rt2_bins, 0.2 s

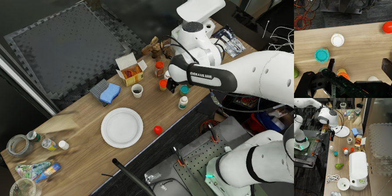R 400 8 211, -9 4 -99, -8 100 5, 83. Camera 55 379 1046, 40 -23 -89, -50 -87 -1

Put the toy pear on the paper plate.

0 137 108 118 127 125 126 0
